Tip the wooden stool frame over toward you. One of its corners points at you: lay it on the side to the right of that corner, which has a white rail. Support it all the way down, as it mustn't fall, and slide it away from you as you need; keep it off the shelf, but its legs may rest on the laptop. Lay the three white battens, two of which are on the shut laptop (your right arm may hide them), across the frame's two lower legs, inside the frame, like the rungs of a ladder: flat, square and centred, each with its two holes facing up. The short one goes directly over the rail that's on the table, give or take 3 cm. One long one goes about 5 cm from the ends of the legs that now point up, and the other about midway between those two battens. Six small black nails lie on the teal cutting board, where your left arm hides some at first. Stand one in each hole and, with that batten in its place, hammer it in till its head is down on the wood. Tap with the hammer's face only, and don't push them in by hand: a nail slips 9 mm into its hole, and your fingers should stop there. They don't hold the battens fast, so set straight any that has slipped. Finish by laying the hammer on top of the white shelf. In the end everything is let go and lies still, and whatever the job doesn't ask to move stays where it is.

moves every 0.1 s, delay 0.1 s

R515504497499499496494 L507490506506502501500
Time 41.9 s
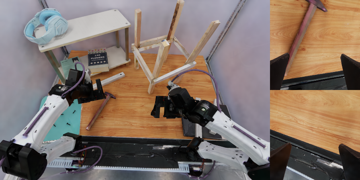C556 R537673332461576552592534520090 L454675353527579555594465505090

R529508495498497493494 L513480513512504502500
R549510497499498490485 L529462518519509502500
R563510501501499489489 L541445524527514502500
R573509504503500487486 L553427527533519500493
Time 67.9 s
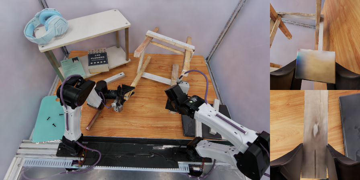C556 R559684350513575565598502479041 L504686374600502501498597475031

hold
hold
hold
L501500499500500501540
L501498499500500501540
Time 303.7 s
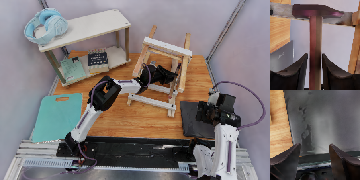C556 R596684332511582556598500481055 L567673395587510548505401512022

L496591498488500513490
L494502497497499503490
L494442497502500498490
L494444497
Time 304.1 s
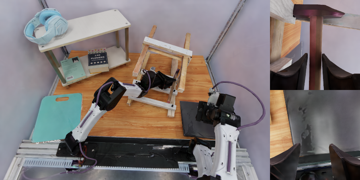C556 R596684332511582556598500481055 L568685395587513548507401514022

L494448497503500498490
L495459498503500497490
L496476498
L497487499
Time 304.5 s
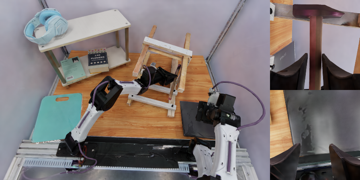C556 R596684332511582556598500481055 L567675395587510548505401512022

L497489499
L497488499
L497487499
L497488499
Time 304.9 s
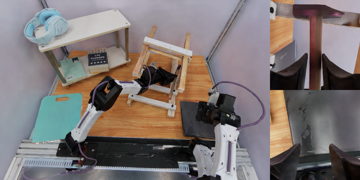C556 R596684332511582556598500481055 L567675394587512548506401513022

L498492500
hold
L499507501
L500510501
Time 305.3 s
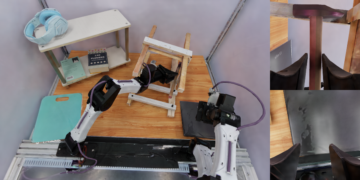C556 R596684332511582556598500481055 L567669394587509548504401511022

L500509501
L500509501
L500509501
L500509500
L500509500
L500508500
L498502493503497500490
L496496486508494499490
L493494473510493499490
L494481461512493498490
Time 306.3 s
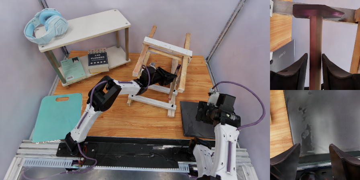C556 R596684332511582556598500481055 L565675392586512549507401513022

L495462459515494496490
L497451462515496493490
L496452470514496492490
L494463477510496493490
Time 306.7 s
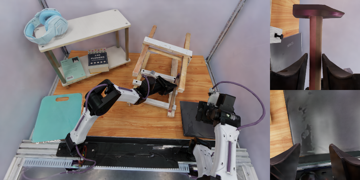C556 R596684332511582556598500481055 L565676377585512550510401508022

L494475482507496496490
L495483488506496497490
L497485490505497498490
L498484491504498498490
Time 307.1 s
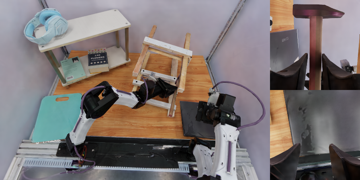C556 R596684332511582556598500481055 L564673371585509552508400504022

L498483491504499498490
L498482490504500497490
L498483490504500498490
L498485490504500498490
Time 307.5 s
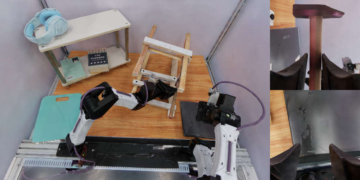C556 R596684332511582556598500481055 L564674368585510551509401505022

L499485489503500498490
L499484492504500498490
L499482495504499497490
L499482498504499497490
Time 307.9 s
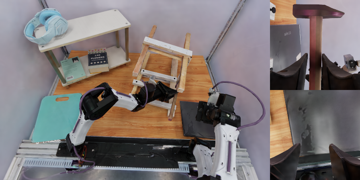C556 R596684332511582556598500481055 L564675366586511550510401505022

L498482499504499497490
L498482499504499497490
L498482498504499497490
L499483499504499497490
L499487499503499498490
L500494500
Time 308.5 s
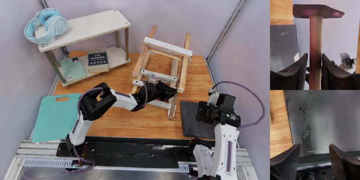C556 R596684332511582556598500481055 L563671365586508550508400503022

hold
L500505501
L500505500
L501505500
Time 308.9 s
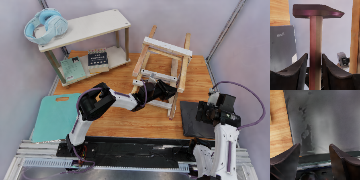C556 R596684332511582556598500481055 L563669366586506551507400501022

L500505500
L501505500
L501505500
L501505500
L500505500
L500504500
L501504502
L502505505499499500490
L502557504494499509490
L502609504489499517490
L502607503489500517490
L499587502490500515490
L497489501500500500490
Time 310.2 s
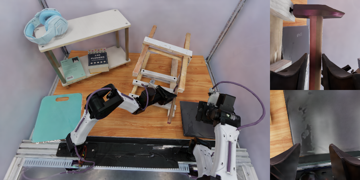C556 R596684332511582556598500481055 L564686366585514551514401505022

L496432501504499492490
L496434501504499493490
L497441502504499493490
L498462502503499494490
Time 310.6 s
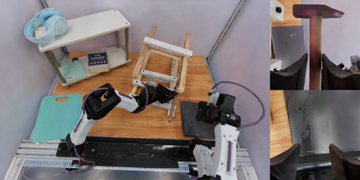C556 R596684332511582556598500481055 L564677366585510551510401503021

L500488503
L501498503
L501498503
L501497503
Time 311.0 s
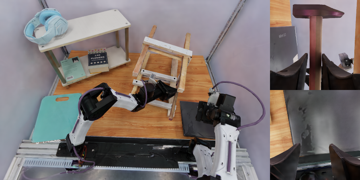C556 R596684332511582556598500481055 L564671366586506551507400501022

L501497503
L501496503
L501495502
L501494502
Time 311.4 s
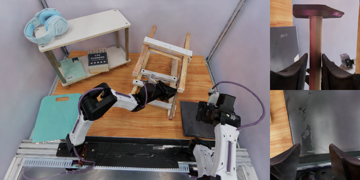C556 R596684332511582556598500481055 L564672366585508551508400501022

L501495502
L501497502
hold
hold
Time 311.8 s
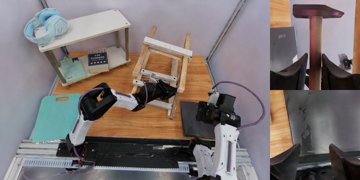C556 R596684332511582556598500481055 L564670366585506552507400501022

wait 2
L499554500494500509490
L498606500488500517490
L498604500489500517490
L497587498490501515490
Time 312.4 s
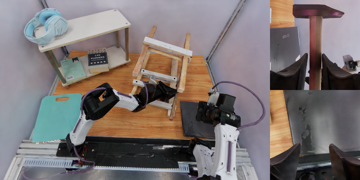C556 R596684332511582556598500481055 L565680367585512551511401504022

L495492496500501500490
L494429497505500492490
L494431497505500492490
L494439498505500492490
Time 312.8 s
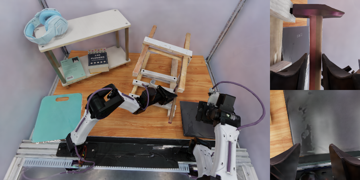C556 R596684332511582556598500481055 L565686366585515551514401506021

L496462499504500494490
L498489499
L498501499
L498501499
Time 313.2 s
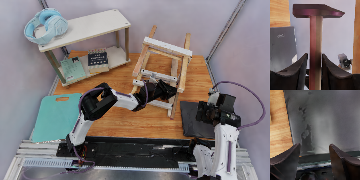C556 R596684332511582556598500481055 L564670366586506551507400501022

L498501499
L498501499
L498501499
L498500499
L498500499
L498500499
L498500499
L498500499
hold
L499498500
L499497500
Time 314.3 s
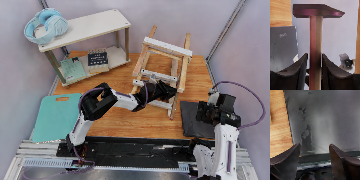C556 R596684332511582556598500481055 L564671366586507551508400502022

L500497500
hold
hold
hold
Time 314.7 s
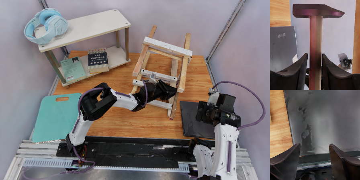C556 R596684332511582556598500481055 L564670366586507551507400501022

hold
L496497493502497495490
L492493486504494489490
L489498473504493488490
L490498464504493488490
L492497457504494488490
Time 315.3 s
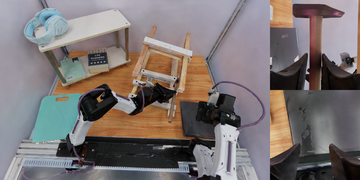C556 R596684332511582556598500481055 L560674363583504556505400501022

L495490469504496489490
L493482474504496489490
L493477478503497490490
L491478477502497491490
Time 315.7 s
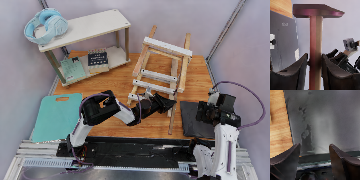C556 R596684332511582556598500481055 L559676351583500556501400499022

L493482476501498493490
L497487478501500494490
L498493482501500496490
L499497486500501497490
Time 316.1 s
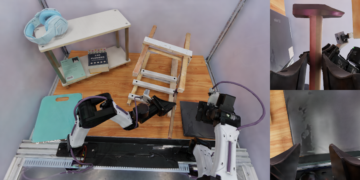C556 R596684332511582556598500481055 L557672345582495557496400497022

L499499487
L500498486500502499490
L501497485
L501496485
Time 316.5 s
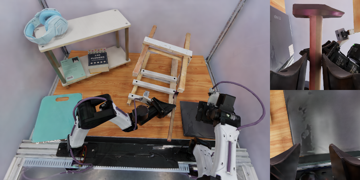C556 R596684332511582556598500481055 L556672342582495557496400497022

L501498486500502499490
L501501490
L501501493
L501501495
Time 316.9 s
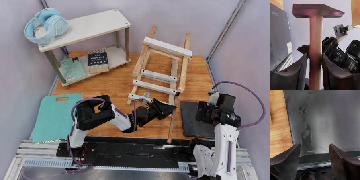C556 R596684332511582556598500481055 L556671339583495556496400497022

L501502495
L501502495
L501502495
L501501495
L501500496
L501501498
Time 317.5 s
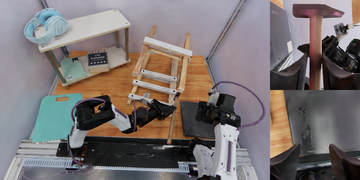C556 R596684332511582556598500481055 L556671338583495555496400497022

hold
L500502502
L500503501
L500504501
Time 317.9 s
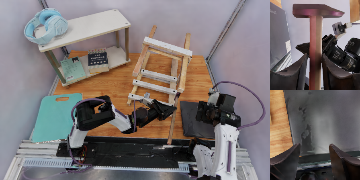C556 R596684332511582556598500481055 L556670338583493555494400497022

L500504501
L500504501
L500504501
L500504500
L502504501
L503504501
L503556501496500511490
L502609500492500522490
L502606500492500522490
L499580499494500519490
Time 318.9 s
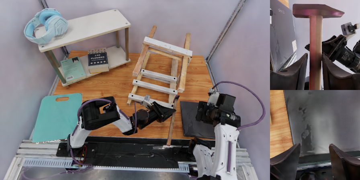C556 R596684332511582556598500481055 L557683338583501555501400499022

L499480500501500499490
L499425500504500489490
L499428500504500489490
L500436500504500489490
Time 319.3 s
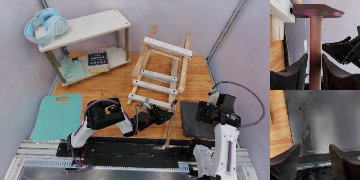C556 R596684332511582556598500481055 L557684338583502555502400500022

L501466500502500494490
L503495501
L503501501
L503500501
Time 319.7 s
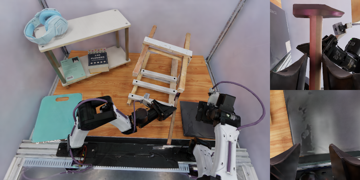C556 R596684332511582556598500481055 L556671338583493555494400497022

L503499501
L503496501
L503494501
L502492501
